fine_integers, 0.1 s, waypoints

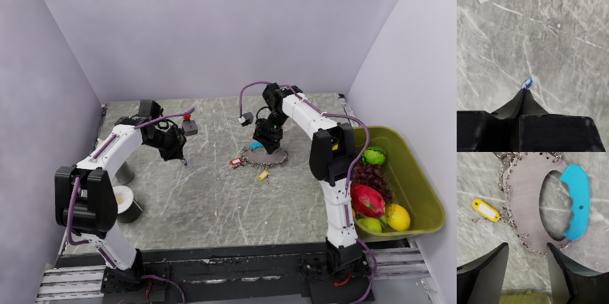R 420 -155 87, -2 32 -95, 97 -24 -10, 45. L 367 168 139, 22 -60 -77, -93 -36 2, 2. Camera -141 19 881, 57 -2 -82, -6 -100 -2
42049,-15488,8725,-22640,-17415,-2660,4535,36652,16813,13906,21765,-14857,7672,192

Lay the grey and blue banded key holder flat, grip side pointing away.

40597,-18282,13573,-24401,-15479,-4589,4642,37617,14800,13763,21899,-14655,7731,0
